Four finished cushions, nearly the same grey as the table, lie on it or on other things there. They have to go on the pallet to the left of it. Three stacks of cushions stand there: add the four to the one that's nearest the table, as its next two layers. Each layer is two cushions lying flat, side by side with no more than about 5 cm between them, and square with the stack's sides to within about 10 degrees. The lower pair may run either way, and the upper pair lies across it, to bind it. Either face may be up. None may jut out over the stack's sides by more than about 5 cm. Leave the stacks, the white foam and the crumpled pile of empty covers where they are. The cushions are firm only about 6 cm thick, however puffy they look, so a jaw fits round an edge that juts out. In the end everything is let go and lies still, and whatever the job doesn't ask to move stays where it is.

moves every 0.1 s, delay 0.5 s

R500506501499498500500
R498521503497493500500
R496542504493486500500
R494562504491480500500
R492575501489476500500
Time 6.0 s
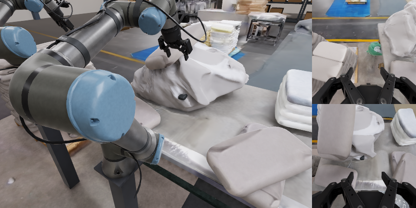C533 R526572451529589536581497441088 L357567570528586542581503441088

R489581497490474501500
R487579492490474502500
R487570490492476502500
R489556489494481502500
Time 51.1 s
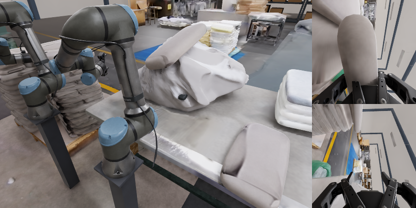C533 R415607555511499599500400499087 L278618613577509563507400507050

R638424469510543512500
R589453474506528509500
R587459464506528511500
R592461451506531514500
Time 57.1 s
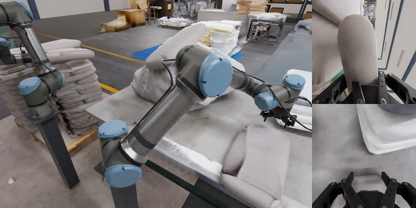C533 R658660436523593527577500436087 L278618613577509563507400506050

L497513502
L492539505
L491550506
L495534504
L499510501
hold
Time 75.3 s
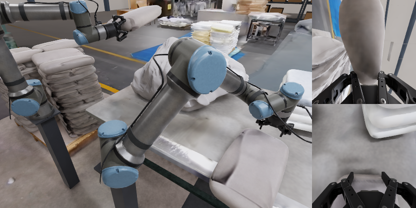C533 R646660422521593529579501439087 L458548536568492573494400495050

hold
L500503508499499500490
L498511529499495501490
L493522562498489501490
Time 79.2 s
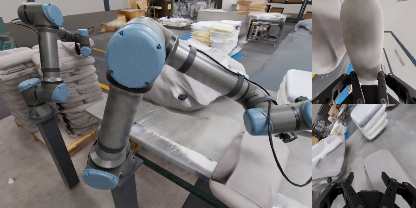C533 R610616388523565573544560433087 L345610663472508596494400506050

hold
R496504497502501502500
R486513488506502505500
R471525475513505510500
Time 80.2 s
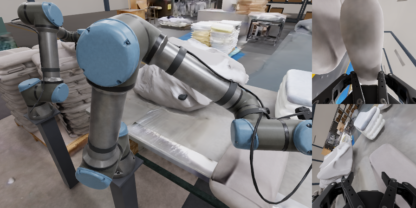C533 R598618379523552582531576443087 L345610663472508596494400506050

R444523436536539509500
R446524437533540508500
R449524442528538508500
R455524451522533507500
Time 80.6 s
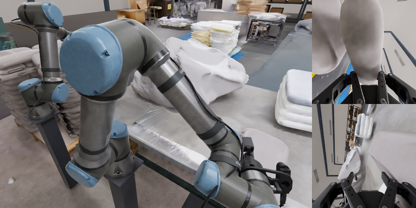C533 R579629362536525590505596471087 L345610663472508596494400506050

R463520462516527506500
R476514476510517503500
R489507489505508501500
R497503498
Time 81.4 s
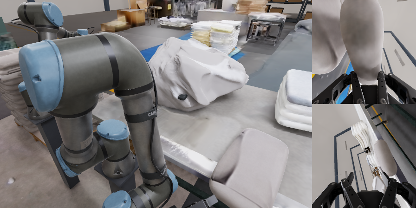C533 R547644327591490540494592538087 L345610663472508596494400506050

R504506506497501499500
R508512513494501498500
R511518521491502497500
R512523526489503497500
R511528529487504497500
R509531530486503498500
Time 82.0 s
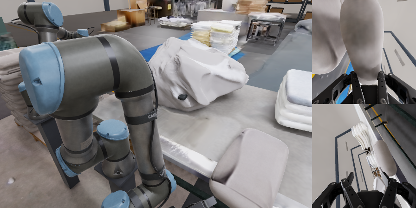C533 R547645327591490539494592538087 L345610663472508596494400506050

R507532530485503499500
R504530528485502500500
R502527525486502501500
R500522519489501501500
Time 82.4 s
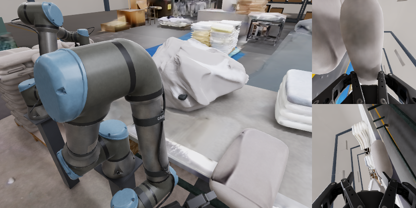C533 R550651335592491537499596527087 L345610663472508596494400506050

R500514513492500501500
R500507505496500500500
R500502501
hold
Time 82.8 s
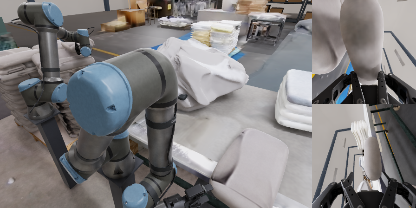C533 R553662345593496535501600509087 L345610663472508596494400506050

hold
hold
R513500505
R539500514
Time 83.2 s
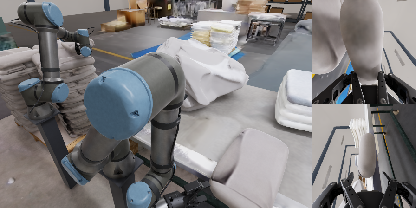C533 R553667349594500535500600500087 L345610663472508596494400506050

R549500519
R533499513
R510499504
hold
hold
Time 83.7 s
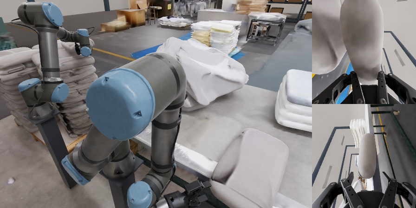C533 R555667350594500535500600500087 L345610663472508596494400506050

hold
L499507502500497500490
L496521506499492500490
L496527507499490500490
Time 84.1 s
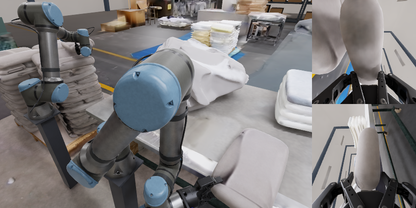C533 R565667354594500535500600500087 L345610663472508596494400506050

L498518504499493500490
L500505501
hold
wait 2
R500500500501500500460 L501501500500500500537
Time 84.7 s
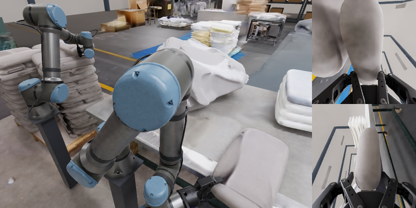C533 R566667354594500535500600500087 L344617665463509592494400507050

R500500500501500500460 L501501500500500500537
R500500500500500500460 L501501500499500500537
R499501501500500501460 L500500500499500500529
R500500500500500500460 L500500500499500500517
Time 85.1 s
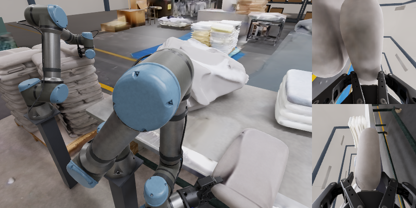C533 R566666354594500535500600500087 L344617665463509592494400507050

R500499500500500500460
R500499500500500500460 L499504503493500497500
R500500500500500500460 L498507506486501494500
R500494500 L497509509481501492500
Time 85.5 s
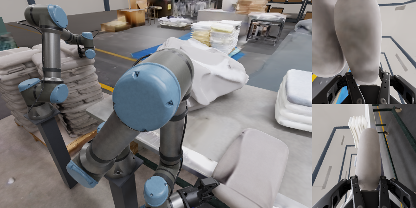C533 R566667354594500535500600500050 L344617665463510592494401508084

R500489500 L496510509480500492500
R500485500 L496510509480500492500
R500485500 L496510509480500492500
R500484500 L498507501486500494500
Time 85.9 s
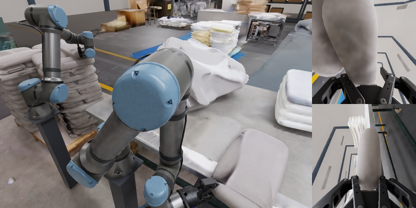C533 R566666354594500535500600500050 L344618666464518591491402515087

R499485501 L501504494492499497500
R500484500 L503502487
R500485500 L505500486
R500484500 L505499485
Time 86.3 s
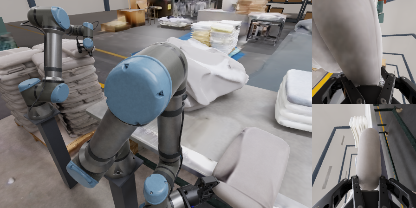C533 R566663354594499535500600500050 L343622669467540585482409536087

R500484500 L505499485
R500484500 L505498485
R500485500 L506499485
R500485500 L505495487
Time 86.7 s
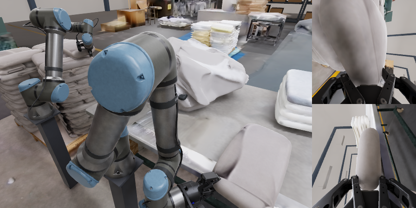C533 R566657354594500535500600500050 L344623667468550580479413545087

R501484500 L504492489
R501484500 L502487491
R501484500 L502487492
R500484500501500501490 L502486492
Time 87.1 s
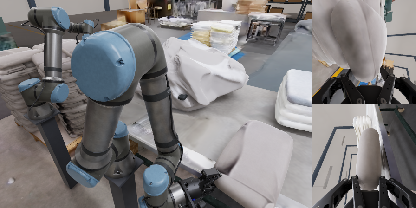C533 R565652354594500535500600500050 L346623662468550580479413545087

R500484500 L503486493
R500489500 L502486494
R501495500 L502489495
L501491495
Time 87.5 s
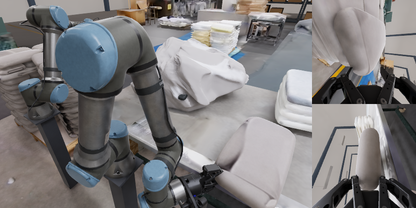C533 R566646354594500535500600500050 L347621658468550580479413545087

L501492496
L501492497
L501493497
L501493497
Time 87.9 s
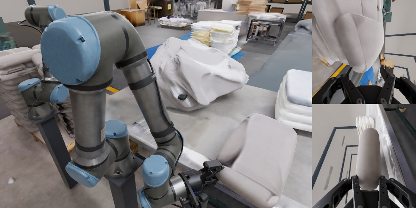C533 R565642354594500535499600501050 L348617656468550580479414545087

L500494497
L500494497
L500494498
L501495498
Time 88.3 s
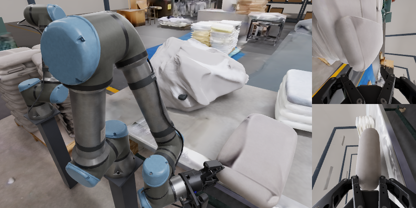C533 R566642354594500535499600501050 L348614655468550580479414545087

L501496498
L501496498
L500495498
L500496498
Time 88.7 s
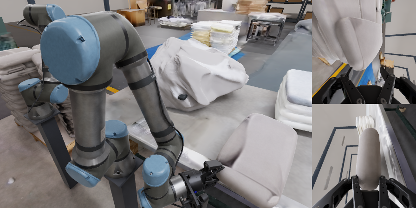C533 R566642354594500535499600501050 L349613654468550580479414545087

L500495498
L500496498
L500495498
L500495498
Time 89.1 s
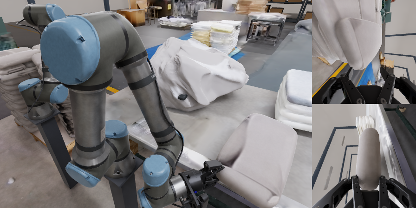C533 R566642354594500535499600501050 L349612654468550580479413545087

L500496498
L500496498
L501496499
L500497499
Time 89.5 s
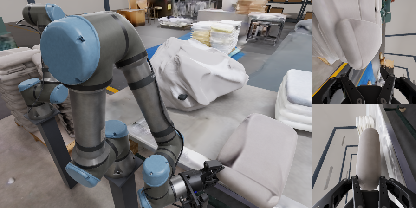C533 R566642354594500535499600501050 L349611653468550580479413545087

L500497499
hold
hold
hold
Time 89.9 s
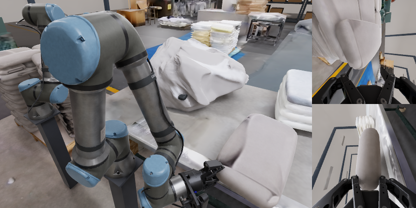C533 R566642354594500535499600501050 L349610653468550580479413545087

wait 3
R502497501
R510488504
R521474509500500498490
R531458515500501498490
R535444523500502497490
R534431530500502497490
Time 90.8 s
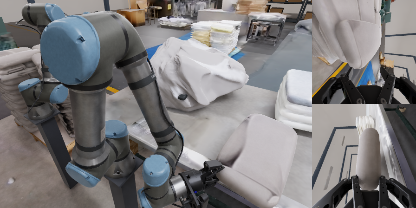C533 R566641354594500535499600501050 L349609652468550580479413545087

R529422537501502496490
R520416541502502497490
R509413543502503497490
R496413540502503497490
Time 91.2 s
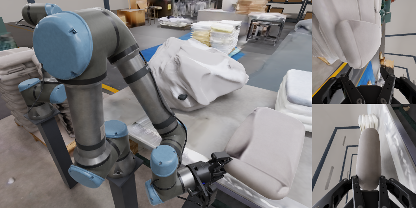C533 R574631358594499534501600501050 L349609652468550580479413545087

R485417535503502497490
R477426528503502497490
R473437520503502498490
R472449512503502498490
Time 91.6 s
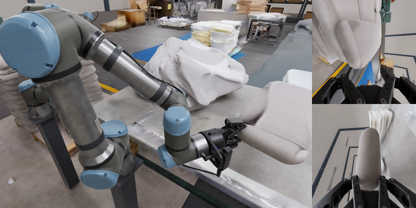C533 R583603371595495532505600502050 L349609652468550580479413545087

R476462506503501499490
R484478503
R493491501
R499498500
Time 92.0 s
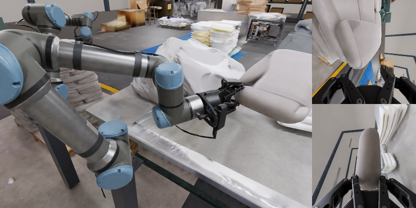C533 R578574383595490528508599506050 L349609652468550580479413545087

hold
hold
hold
R501500506500499500490
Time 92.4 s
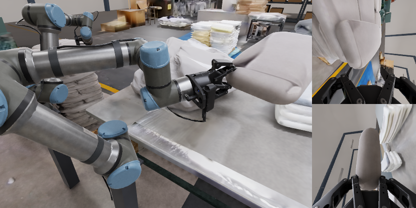C533 R570561386596488527510599508050 L349609652468550580479413545087

R502499524499494500490
R502497552499487501490
R499495580498480501490
R491494603498474502490
R479493619497470502490
R464493630497467502490
R446493635497465501490
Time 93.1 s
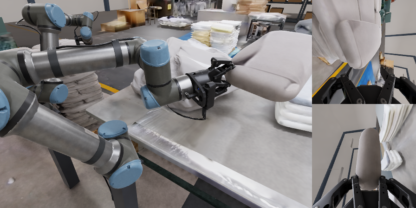C533 R570561391594488531510599508050 L349609652468550580479413545087

R429493634496464501490
R414493626496464501490
R404494613496465501490
R400496596497467500490
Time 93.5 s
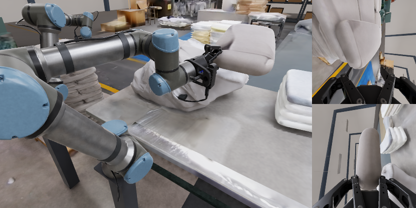C533 R566558428580492560505600508050 L349609652468550580479413545087

R402497578497471500490
R412498559497476500490
R430498541498481500490
R456499523499488499490
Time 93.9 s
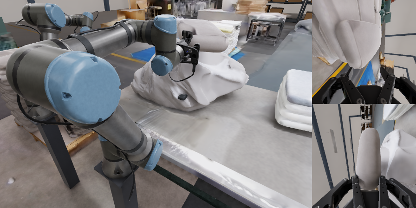C533 R539556475546496589501600504050 L349609652468550580479413545087

R480500510500495499490
R495500502
hold
hold
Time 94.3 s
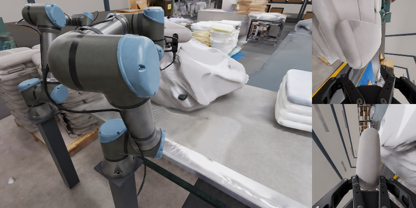C533 R505554502512499599499600501050 L349609652468550580479413545087

hold
L509493496501503499500
L533474484504511497500
L566448464508522494500
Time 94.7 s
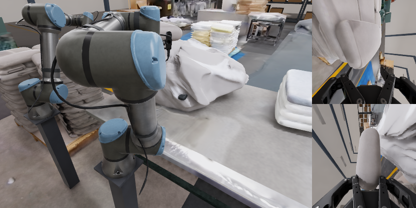C533 R498554506505500600500600500050 L349609652468550580479413545087

L592426440512531492500
L603415418515537492500
L567444441510525495500
L562447433511525496500
L558448424511525495500
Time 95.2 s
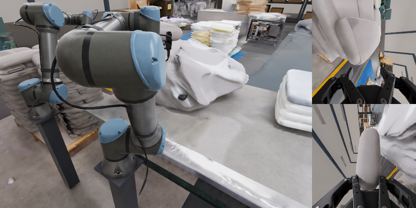C533 R498554506505500600500600500050 L359601647479547586481412544087

L566439405514530495500
L540462434509520497500
L518484470504509499500
L505496492
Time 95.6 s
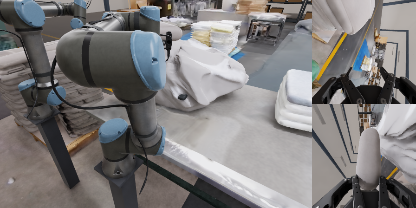C533 R498554506505500600500600500050 L386579626513535593488408537087

hold
hold
hold
L516499493502506500500
